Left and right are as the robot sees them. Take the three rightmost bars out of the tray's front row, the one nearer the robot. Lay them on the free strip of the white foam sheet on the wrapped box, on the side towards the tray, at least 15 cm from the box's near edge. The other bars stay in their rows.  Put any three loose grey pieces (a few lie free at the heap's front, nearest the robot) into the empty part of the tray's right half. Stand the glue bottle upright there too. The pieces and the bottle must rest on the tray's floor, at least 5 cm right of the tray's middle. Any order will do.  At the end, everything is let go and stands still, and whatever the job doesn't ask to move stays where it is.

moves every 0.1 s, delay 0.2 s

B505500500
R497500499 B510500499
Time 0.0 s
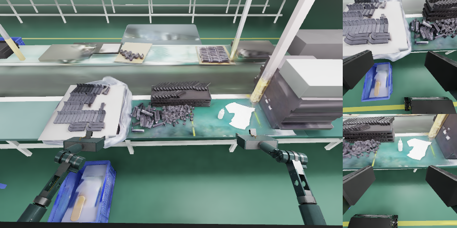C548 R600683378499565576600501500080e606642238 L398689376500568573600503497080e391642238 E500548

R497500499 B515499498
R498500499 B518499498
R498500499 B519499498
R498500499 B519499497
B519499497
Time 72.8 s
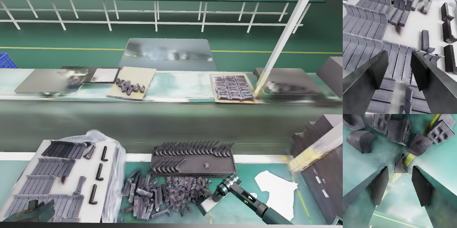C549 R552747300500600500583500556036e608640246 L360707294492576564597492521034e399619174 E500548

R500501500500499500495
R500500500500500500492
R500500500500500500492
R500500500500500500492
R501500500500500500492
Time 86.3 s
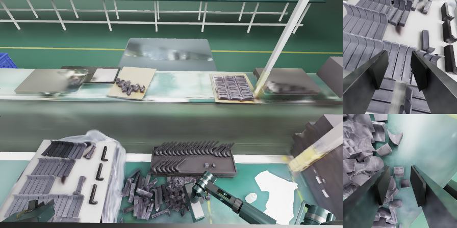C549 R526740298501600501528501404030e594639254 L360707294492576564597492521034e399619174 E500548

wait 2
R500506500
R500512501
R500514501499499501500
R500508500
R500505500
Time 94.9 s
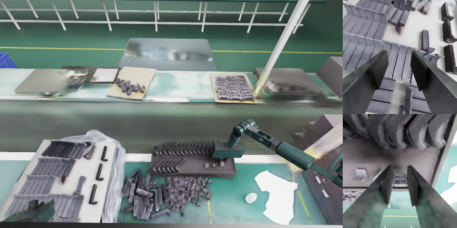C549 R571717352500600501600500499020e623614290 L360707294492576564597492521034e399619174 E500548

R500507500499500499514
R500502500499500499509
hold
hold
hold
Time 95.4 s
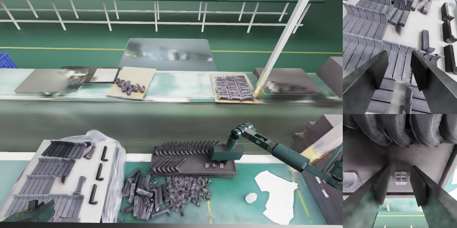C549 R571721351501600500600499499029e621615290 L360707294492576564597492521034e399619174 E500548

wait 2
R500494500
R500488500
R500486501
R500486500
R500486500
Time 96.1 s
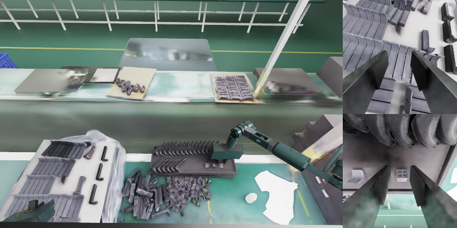C549 R570717351501600500600499500029e622614291 L360707294492576564597492521034e399619174 E500548

R501486500
R500490501
R500490501500500500540
R500488500500500500540
R500486500500500500520
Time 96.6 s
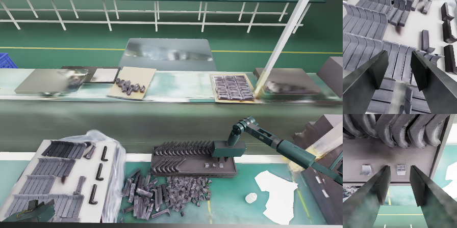C549 R570710351501600500600499500049e625612291 L360707294492576564597492521034e399619174 E500548

R500486501
R501486501
R501486500
R500490500
R500496501
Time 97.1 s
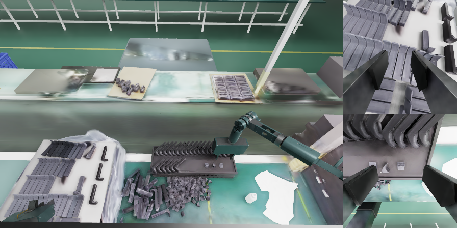C549 R570704351501600499600499500069e627611292 L360707294492576564597492521034e399619174 E500548

hold
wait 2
R497502498500500501500e501502498
R491505495501499503500e500507493
R483510491501498506500e500513487
R476515485501498509500e498518482
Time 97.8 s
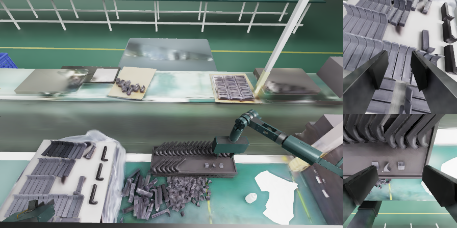C549 R568702351498600501600502500069e628612290 L360707294492576564597492521034e399619174 E500548

R471516481502498510500e498522476
R467518478503498512500e496527469
R466518476504499514500e496529462
R468517475505500514500e495529455
R473516476506501514500e494528450
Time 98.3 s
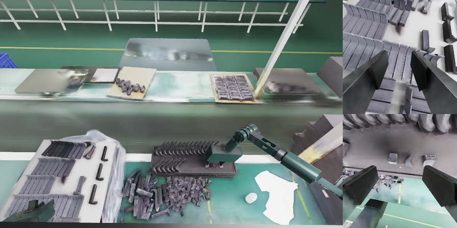C549 R555710344481598505598519504069e627622278 L360707294492576564597492521034e399619174 E500548

R480514476507503513500e494526444
R489513477508505511500e494522439
R499512479509506509500e495517437
R512511479510508506500e495512432
R524510477510508502500e496506431
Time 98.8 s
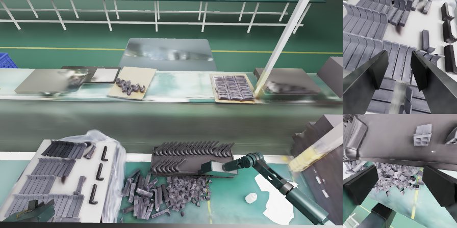C549 R545717332458588523591542505069e624635247 L360707294492576564597492521034e399619174 E500548

R536510475511509500500e496500429
R545508473511509497500e497493430
R553506470510508493500e497488433
R558502468509507490500e497483437
R562499466509506488500e497478440
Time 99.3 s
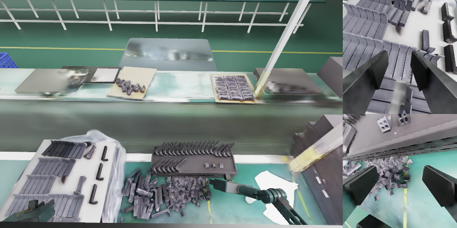C549 R565721321466581549592538501069e622634211 L360707294492576564597492521034e399619174 E500548

R561495465508504487500e498475445
R559492465507503487500e498473451
R554489467506502487500e498473457
R547487469505501487500e499474463
R538487474504500489500e500477471
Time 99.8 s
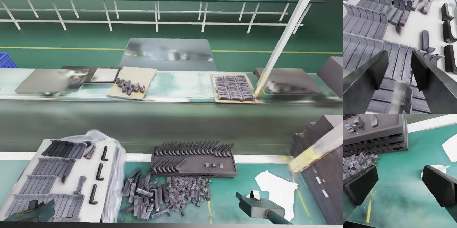C549 R596717304489577563599516499069e621623184 L360707294492576564597492521034e399619174 E500548

R531489479503499491500e500480477
R522491485502499493500e499486484
R512495491501500496500e499491491
R504498496e500497497
hold
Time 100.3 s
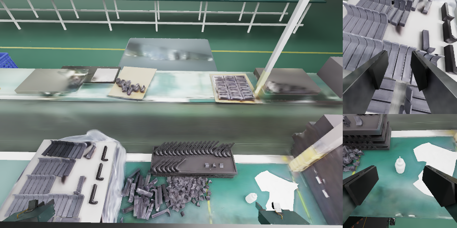C549 R610711295500574567600500500069e621614173 L360707294492576564597492521034e399619174 E500548

hold
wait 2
R500506502
R500512503
R499513504
R498513505
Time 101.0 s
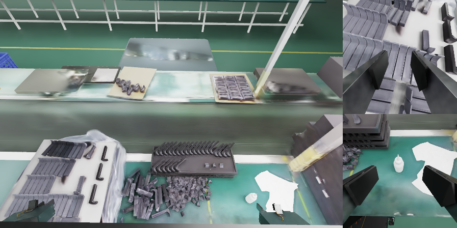C549 R610713295500574567600500500069e621615173 L360707294492576564597492521034e399619174 E500548

R499512505
R499513505
R499513504
R499513505
R499513505499499499500
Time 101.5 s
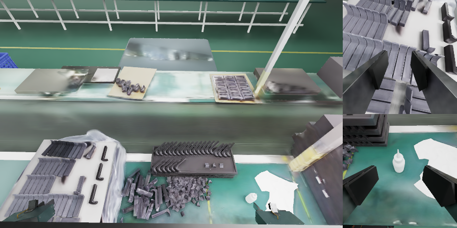C549 R610720297500574567600500500069e621619178 L360707294492576564597492521034e399619174 E500548

R499513505
R499512507
R499510509
R500510510
R500510510
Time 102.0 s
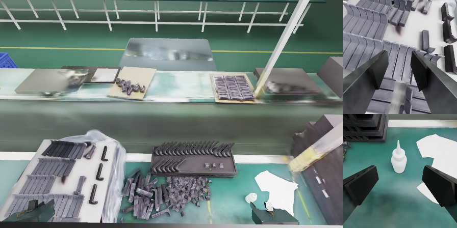C549 R610726300500575566600499501069e620622182 L360707294492576564597492521034e399619174 E500548

R499510510
R500509509
R500509509
R500510510
R499511511
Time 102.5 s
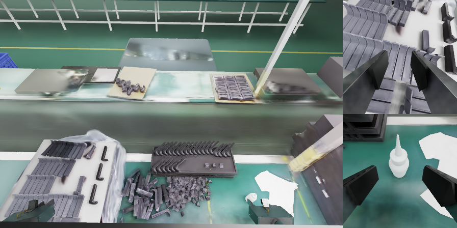C549 R610732305500575566600500500069e620627189 L360706294492576564597492521034e399619174 E500548

R500510510
R500510510
R500509509
R500505505500500500495
R500501501500500500495
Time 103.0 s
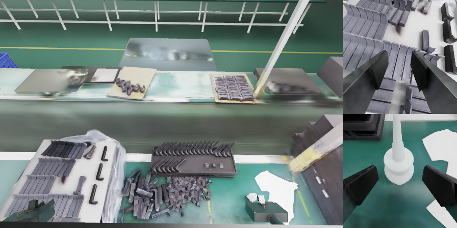C549 R609738310500575566600500500069e620630194 L360706294492576564597492521034e399619174 E500548

R500500500500500500492
R499500500500500500492
R499500500500500500492
R500500500500500500492
R500500500500500500492
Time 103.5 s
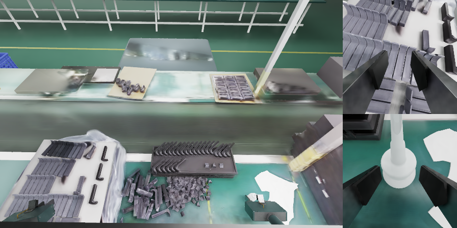C549 R609738311500575566600500500057e620630195 L360706294492576564597492521034e399619174 E500548

R500500500500500500492
R500499500500500500492
R500500500500500500492
R500500500500500500492
R500499501500500500492
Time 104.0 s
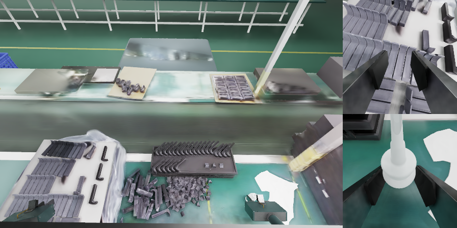C549 R609738311500575567600500500040e620630196 L360706294492576564597492521034e399619174 E500548

R500500500500500500492
R500500500500500500495
R500500500500500500495
R500494500500500500506
R500488500
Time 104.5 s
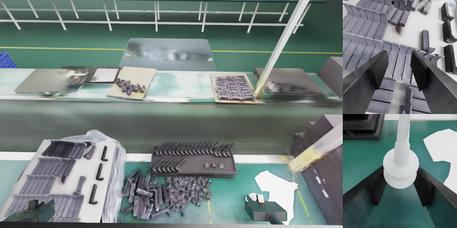C549 R609738311500575567600500500038e620630195 L360706294492576564597492521034e399619174 E500548

R500485500
R500486500
R500486500
R501486500
R501486500
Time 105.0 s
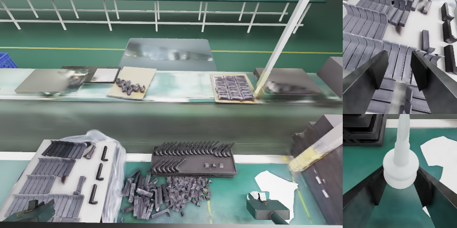C549 R609731311500575567600499501038e620629192 L360706294492576564597492521034e399619174 E500548

R500486500
R500486500
R500486500
R500485500
R500485500
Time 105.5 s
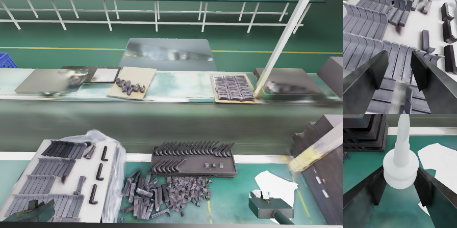C549 R609724311500575567600499501038e619627189 L360707294492576564597492521034e399619174 E500548

R501486500
R501486500
R500486500
R500486500
R500486500
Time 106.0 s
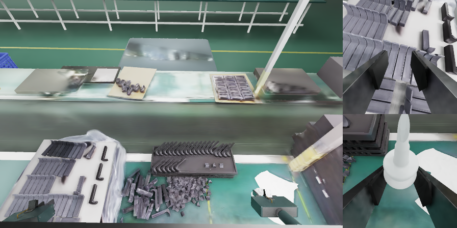C549 R609716311500575567600499501038e619625185 L360707294492576564597492521034e399619174 E500548

R500486500
R500486500e493498494
R501486500e493498494
R501486500
R500492500
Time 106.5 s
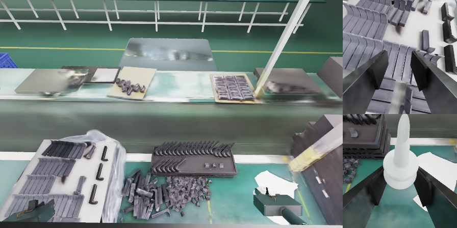C549 R609710311500575567600499501038e618624183 L360707294492576564597492521034e399619174 E500548

R500498500
hold
hold
R496500508e492506505
R486501529501502499500e471520520
R472498554501503499500e446534541
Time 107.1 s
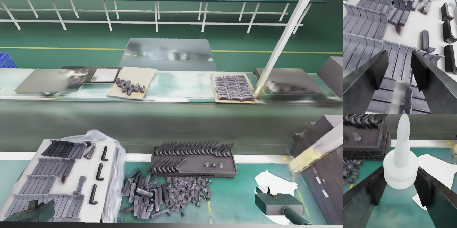C549 R609708311500575566600499501038e611626186 L360707294492576564597492521034e399619174 E500548

R455490571e431535559
R442479579501500502500e427528568
R442472572502499503500e437516563
R459476548502499503500e459506543
R483488520e484501518
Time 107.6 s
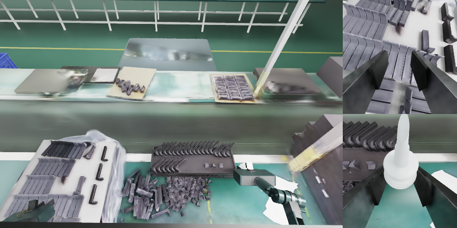C549 R586701345501575567600499500038e587638207 L360707294492576564597492521034e399619174 E500548

R497497505
hold
hold
hold
hold
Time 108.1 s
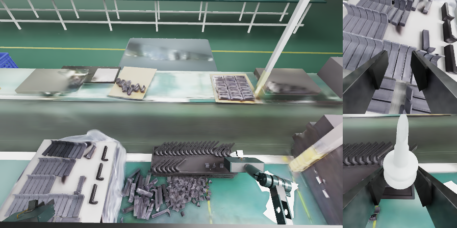C549 R581699350499574567600501500038e579639215 L360707294492576564597492521034e399619174 E500548

R500506500
R501511499499500499500
R501514499
R500514500e509502501
R500514499e510502500
R500514499500500499500
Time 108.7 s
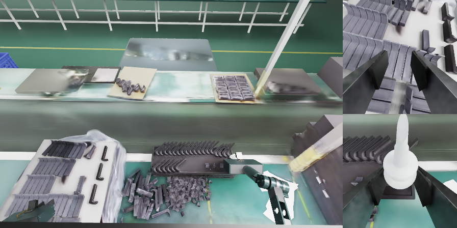C549 R582704349500575566600500500038e579639215 L360707294492576564597492521034e399619174 E500548

R500514500
R500511500
R500508499
R500507499
R500505500e508501501
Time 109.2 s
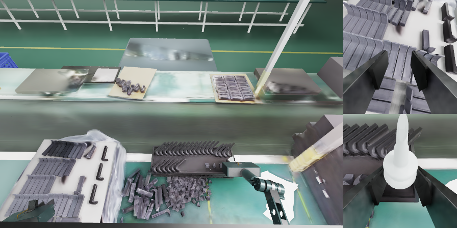C549 R582711349501575566600499500038e582640216 L360707294492576564597492521034e399619174 E500548

R500503500e508501501
R500502500500500499524
R500501500500501500524
R500500500500501501508
hold
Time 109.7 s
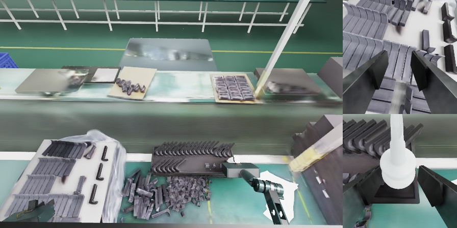C549 R582712349502575567600498500062e584640216 L360707294492576564597492521034e399619174 E500548

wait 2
R500495496
R500491492
R500490490
R500490490
R500490490e505498489
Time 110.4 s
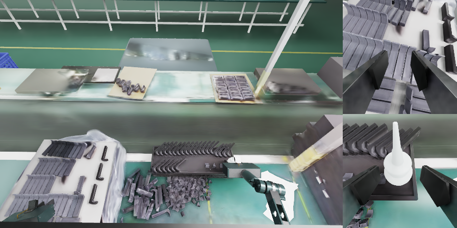C549 R582709347502574567600498499062e584640214 L360707294492576564597492521034e399619174 E500548

R500490491e506498490
R499490492
R500490491
R500490490
R500490490
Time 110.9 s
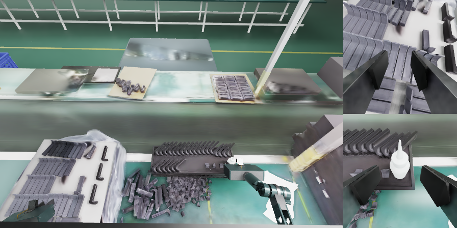C549 R582704342501574567600499499062e584638208 L360707294492576564597492521034e399619174 E500548

R500490490
R500490491
R500495495
hold
hold
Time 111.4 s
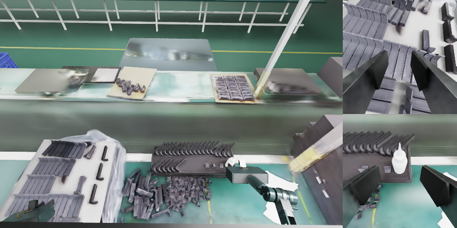C549 R582699338502574567600499499062e584637204 L360707294492576564597492521034e399619174 E500548

hold
hold
hold
hold
hold
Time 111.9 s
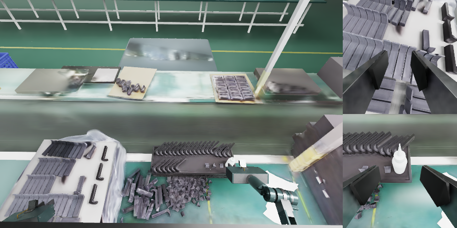C549 R582699338502574567600499499062e584637204 L360707294492576564597492521034e399619174 E500548

hold
hold
hold
hold
hold
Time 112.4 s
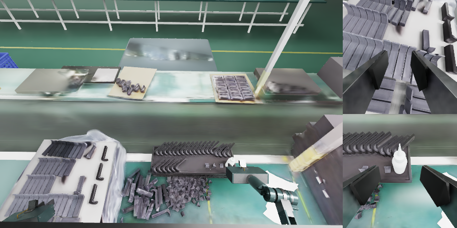C549 R582699338502574567600499499062e584637204 L360707294492576564597492521034e399619174 E500548

hold
hold
hold
hold
hold
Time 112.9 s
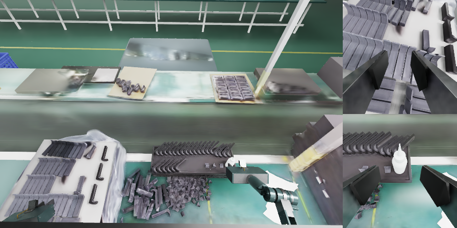C549 R582699338502574567600499499062e584637204 L360707294492576564597492521034e399619174 E500548

done
